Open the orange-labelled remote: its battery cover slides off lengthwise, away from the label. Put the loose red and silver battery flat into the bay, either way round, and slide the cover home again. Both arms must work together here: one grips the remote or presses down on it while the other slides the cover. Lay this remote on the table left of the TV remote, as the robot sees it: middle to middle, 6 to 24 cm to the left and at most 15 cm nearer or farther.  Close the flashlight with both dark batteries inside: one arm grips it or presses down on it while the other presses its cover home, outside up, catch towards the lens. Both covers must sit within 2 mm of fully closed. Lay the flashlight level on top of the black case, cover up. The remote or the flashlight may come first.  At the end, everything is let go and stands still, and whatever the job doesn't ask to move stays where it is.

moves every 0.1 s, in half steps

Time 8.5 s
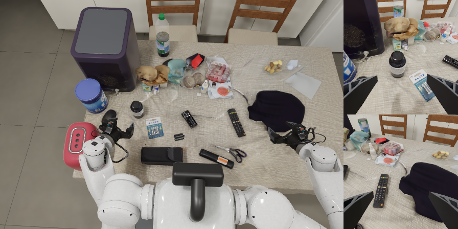C567 R628756345474557578595501531089e634692222 L447759352526560576595497469090e455745231

R484506501498494498500 L510496493499500492495
R470510500496490498500 L521492486499502484495
R436520501492478497488 L540490473496504470486
R412530501488470495488 L555488464493506458488
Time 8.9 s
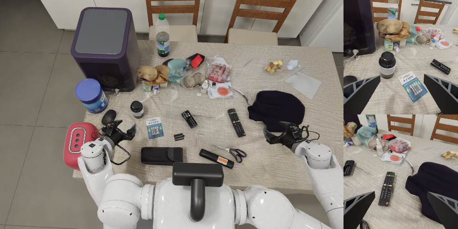C567 R620759345468561572591500541081e636690226 L454757348538556574592481467078e457745230

R384536501485460493485 L573490453488510447483
R370542500485454491491 L582492444482512441489
R362544500485452489487 L584498442477512439485
R364544500485454487491 L586502441475512440490
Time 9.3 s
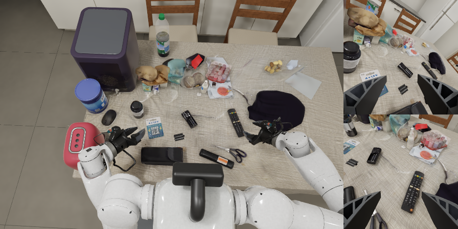C567 R594767346453570553574499567064e641687243 L470753339563542566575444464058e457742225

R364542500485454487487 L597518427465518432492e403430431
R363544498487452487491 L604522418458520427500e422440452
R368546500489452485489 L600528420455518429500e442454470
R370548500491454483492 L589532429457516439500
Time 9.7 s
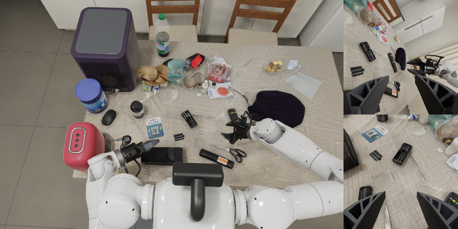C567 R567776346447579530548500588049e639682273 L490756325586519548533408477052e444732216

R370548500493454480495 L576528444462514449500
R370548500493452482500 L567522455464510452500e474490506
R370548502495452482500 L546520467474508468500
R372552501497454480500 L528520476481506481500
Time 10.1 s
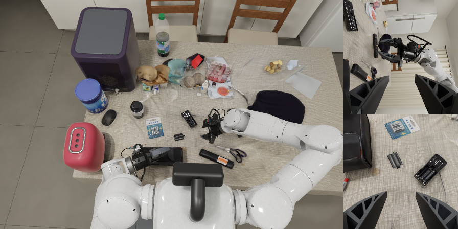C567 R541786346452587509517499599047e623682303 L501760317591502540503400497052e440731217

R372556501499454482500 L513508491491502491500
R374558503499454482500 L506504498e464486507
R392556502501458482500 Le453480510
R406552503503464486500 L501506492
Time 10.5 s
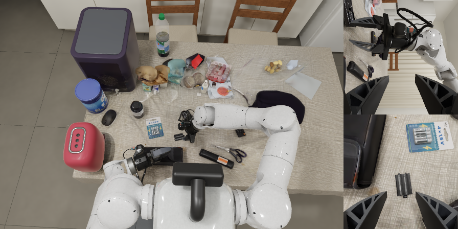C567 R518797347463593495486500599047e597687321 L503760317592500540500400499052e435729218

R436540503501476490500 L500504494
R458528501502484494500 Le465482511
R482514503502494496500 Le463482511
R494506498 L501506492
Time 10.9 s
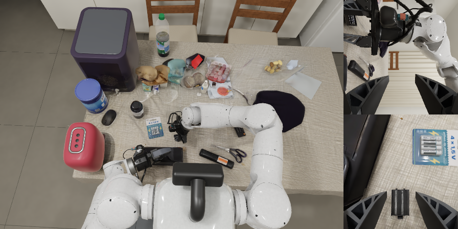C567 R510802347467594492476499597047e585690325 L503760316592500540501400500052e432727219

hold
hold
hold
hold
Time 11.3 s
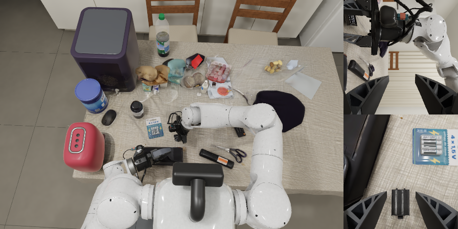C567 R510802347467594492476500597047e585690325 L503760316592500540500400500052e431727219

hold
hold
hold
hold
R502522502498498502500
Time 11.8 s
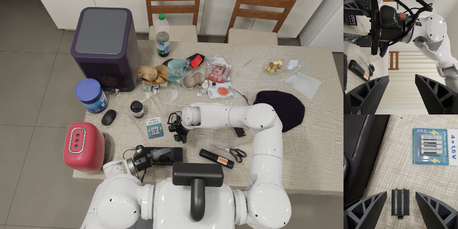C567 R510803347467594492476500597047e585691324 L503760316592500540501400500052e430726219

R506544502
R508546497 Le467484514
R502536498 Le455478519
R500522500 L502504494
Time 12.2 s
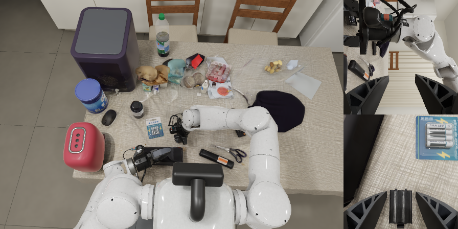C567 R511811347467594491476500597047e583696324 L503760316592500540501400500052e426724221

R502514500498500500500
R500506500498500500481 L498498504e473486514
R500504500500500500481 Le471484514
R502504498500500500489 L502502498
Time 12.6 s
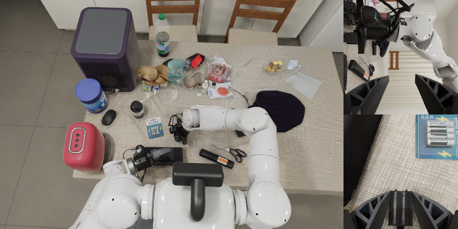C567 R511811347466594491476501597033e582697324 L503760316592501540501400500052e424723223

R502504498500500500495
R502504498500500500495
R502504498500500500495
R506490496504498504505
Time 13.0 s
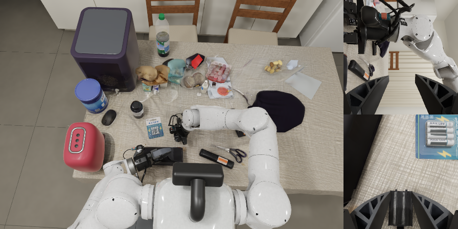C567 R511811347466594491476500597033e584696324 L503760316592500540501400500052e423723223

R510478493509494507500
R519454491519488517500
R525440490530482526500 Le475484514
R537432479537478533500 Le473482516
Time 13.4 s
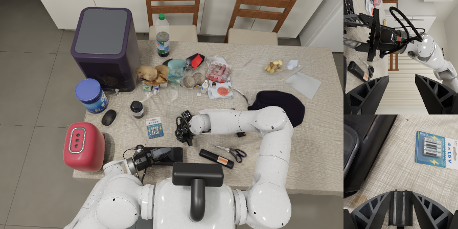C567 R514802346452588504467478592033e597690321 L503760317592500540501400500052e421722224

R540426475541474537500 L500502494
R546430471543472539500 L502498502
R548434472545474541500 L506500504
R554438468543474539500 L523500512
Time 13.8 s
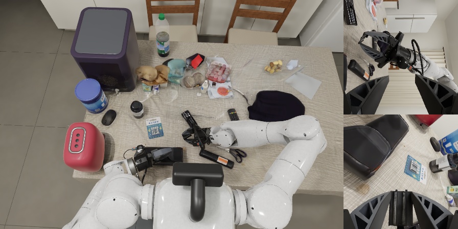C567 R522787341427566517461438569033e618685309 L504761317592501540501400500052e421722225

R554440470543474539500 L538500519e499516520
R554440472545474541500 L560494530e512532527
R556446472543476541500 L575496535
R556448474543476539500 L585492542
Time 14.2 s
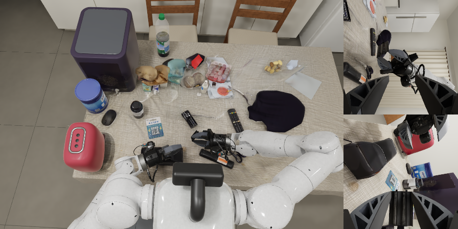C567 R532773335407532516475410534033e629687297 L517761322592502539502400501052e426730229

R556448474545476539500 L587492544
R547452479541478533500 L577492540
R537460481534480528500 L567494535
R523470488526486520500 L546496527
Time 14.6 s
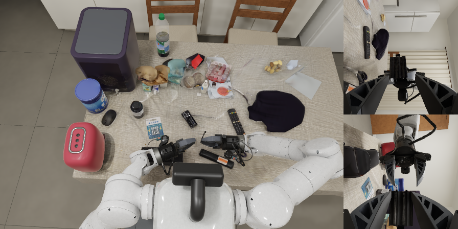C567 R540762329400505506495400505033e631691293 L532761329592501539501400500052e435739235

R514484493515492511500 L529498518
R504490498506496506500 L511502509
L502502504
L498504502
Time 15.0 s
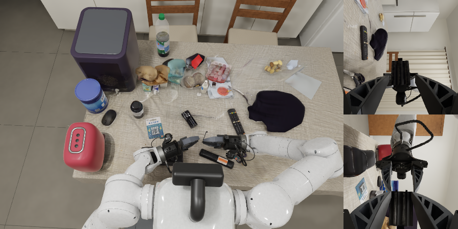C567 R541761329400501503499400500033e630692294 L535760330592500539500400499052e437741237

L498504500
L498504500
L498504500
L498504500
hold
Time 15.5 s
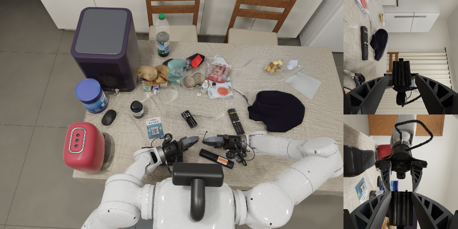C567 R541761329400501503499400500033e630692294 L535760330592500540501400500052e437741237

hold
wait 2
L519502509498498500500
L537504517498496500500
L539498517
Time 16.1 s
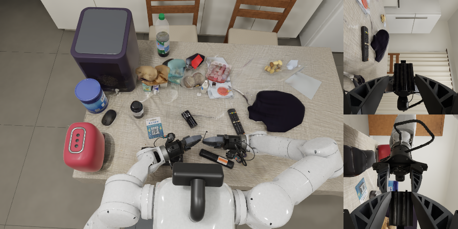C567 R541761329400501503499400500033e630692294 L539761332591501541501400501052e440742238

L531498516498498498500
L521498510
L515496507
L506498504500500500476
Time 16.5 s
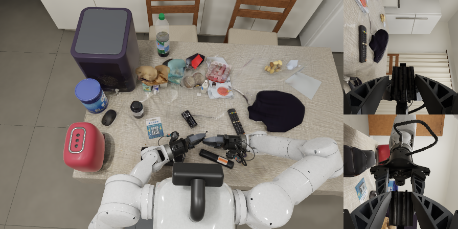C567 R541761329400501503499400500033e630692294 L543761334591501542500400502047e443744239

L504500502500500500476
L502500502500500500487
L502502500500500500495
L500500500500500500495
L500500500500500500495
L500500500500500500505
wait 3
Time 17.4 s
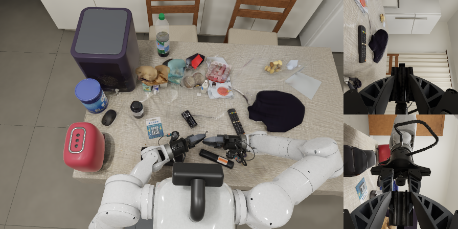C567 R541761329400501503499400500033e630692294 L543761334591501542500400501033e443744240

R500500498500500500514
hold
R502500500500500500496
R502502502500500500490
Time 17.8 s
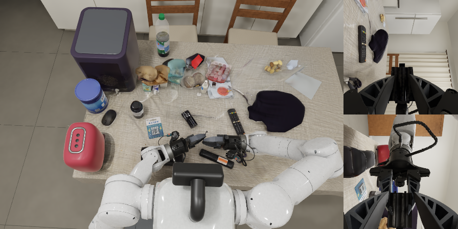C567 R541761329400501503499400500038e630692294 L543761334591501542500400501033e443745240

R502502502500502500494
hold
hold
hold
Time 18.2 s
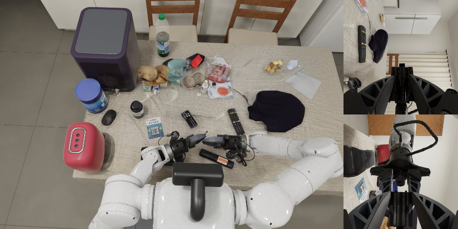C567 R541761329400501504499400500035e630692294 L543761334591501542500400501033e443745240

R500502500500500500513
R502502500500500500513
R509508511496504498513
R514514523492508497507
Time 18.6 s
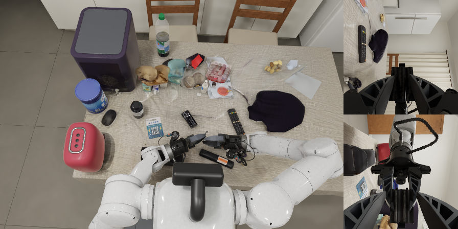C567 R542762330400501506499400502051e630692293 L543761334591501542500400502033e443744240

R515522537482518495505 L490506499502500506500
R516528547473526494500 L478512498505500512500
R508532550463534491500 L466518501514502523500
R496530550457542489500 L460524503519504535500
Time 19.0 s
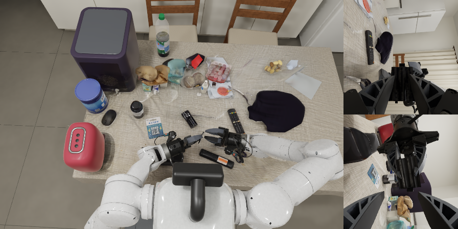C567 R544768341404512527495403526054e631692292 L538764334591510541513401495033e439743240

R487522545455544491500 L459530509526506550500
R483520543455544491500 L461532511530508558500
R477520542455542491506 L467528516533508560500
R473518540455542493506 L473528520535508562500e484496523
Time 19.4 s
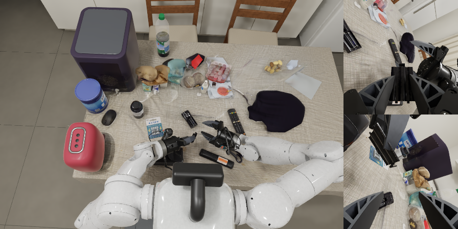C567 R542775352420533551503418558058e632690291 L530773337582539542553419474033e431740244

R471518540455542493505 L480526522534508560500e494502525
R467518539455542491500 L482526523532508558500
R465518539455542491500 L483524519530508552500
R461516539455540493500 L487518517525508546500
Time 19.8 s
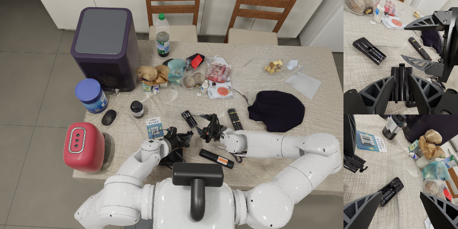C567 R539781361444558559522442578061e627690298 L525780341563560550578455456033e430740249

R461518539457540491500 L493512511516506533500
R463520541457542491500 L499504510513504519500
R463520543457542491500 L500500506507502508500
R465522545457542491500
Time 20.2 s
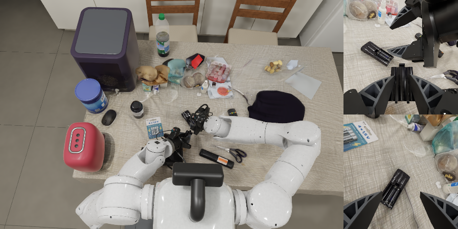C567 R533787368468581549546468583061e615693310 L524781342556564553582469451033e430741252

R465522547457544491500
R467526547457544491500
R465528545457544491500
R469530544457546489500 Le491494511
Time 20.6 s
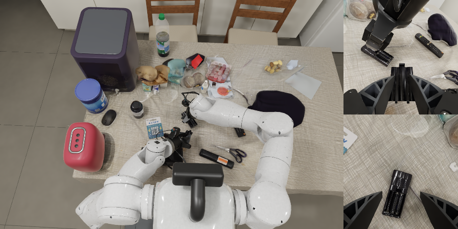C567 R528793375487596525571491570061e596698320 L524781342556564553582468451033e430741252

R473528540463540491500e370502538 Le489494513
R478526534467536492500e370496526
R494518531479524490500
R494512523488516495500
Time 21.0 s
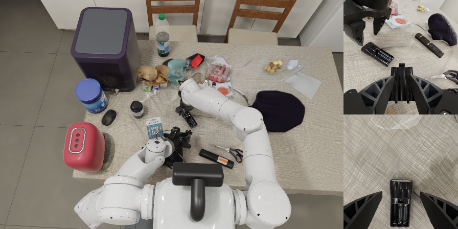C567 R525798380496600505584501554061e574699324 L524781343556564553582469451033e429740253

R496510506494508498500
R503500508
R500498506
R500498504
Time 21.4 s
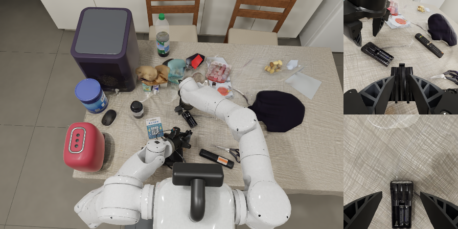C567 R525799381496600504586501552061e570700324 L524781343556564553582469451033e429740253

hold
hold
R500522502
R502548500500498498500
R504552494
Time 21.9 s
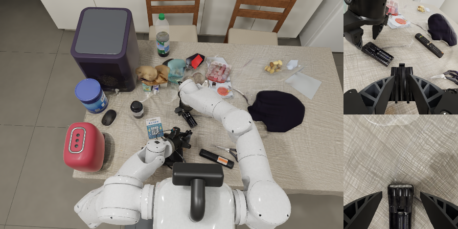C567 R525805381497600504585500553061e566702323 L524781343556564553582469451033e429740254

R502542496
R500526500e469506494
R500518498e474500498
R506504506502498496467
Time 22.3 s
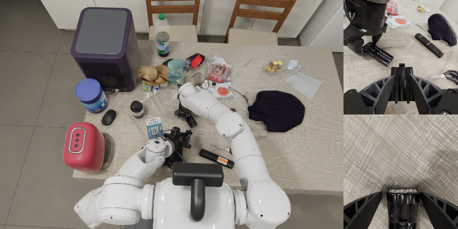C567 R525810381497600504585500552055e562704322 L524781343556564553582469451033e429740254

R504500504500500498467
R500500500500500500480
R500502500500500500483
R500500500500500500483
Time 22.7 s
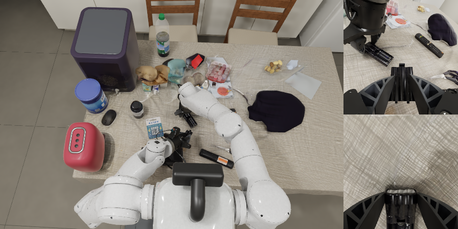C567 R525810381498600504585500552046e562704322 L524781343556564553582469451033e429740254

R500500500500500500483
R506494494500506500490
R513488491500512500490
R531480488500526502490 Le493496509
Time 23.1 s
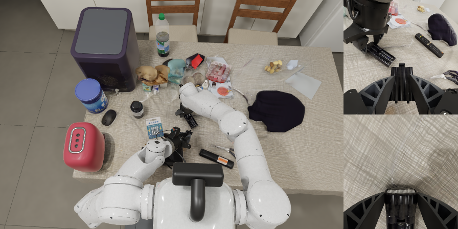C567 R527808380498600504589499546046e567702323 L524781342556564553582468451033e429740254

R543476481500540502490 Le491496511
R556476474498550502490e585466506
R560480469498556502490e584466500
R574488468500558498490 L510504503502500504500
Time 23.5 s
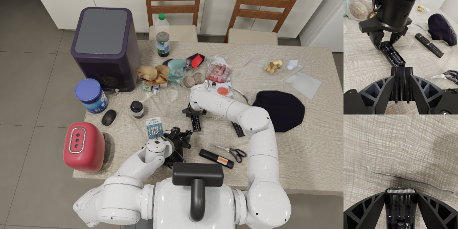C567 R539804374499600505600500509046e583697323 L524781343555564553582470451033e429740255

R572496465500560500490 L519508507502500506500
R566504465500560500490 L543518517505502510500
R564510465500560500490 L560526528509502513500
R554518468498552502490 L585536534513502517500
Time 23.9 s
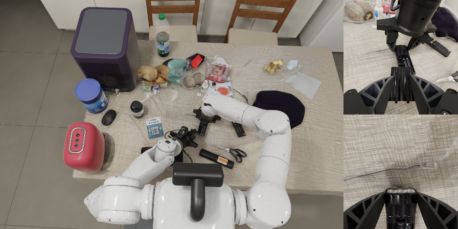C567 R552806368502600505594500465046e597697319 L533786347549566556584480449033e438745260

R548522472498544502490e550536468 L593548539516502523500
R531520484500530500490e534540471 L587550534514502521500
R515518487498520502490 L572548529511502517500
R504508496500508502490 L546540519507502512500
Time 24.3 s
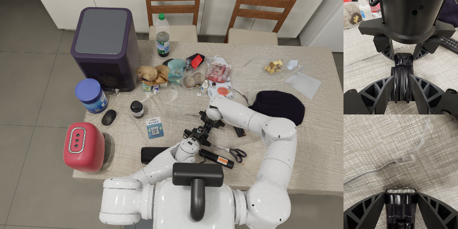C567 R557809365502600504585500448046e603703315 L547797353540568562585497448033e454750269

R504506500 L529528512505502508500
Re503514492 L511514507
Re504514494 L506504502
hold
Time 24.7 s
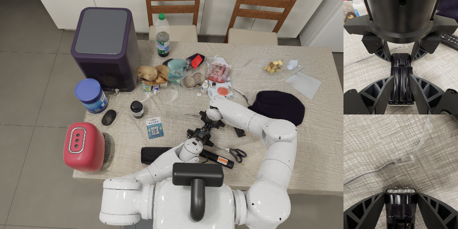C567 R557810365502600504585501447046e604704314 L550800354539568562585500447033e457750271

hold
hold
hold
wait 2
L498510500
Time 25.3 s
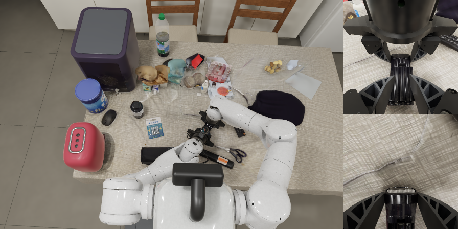C567 R557810365502600504585501447046e604704314 L550800354539568563585500447033e457750271

L496520502
L496522502
L496520502500498500500
L498516500
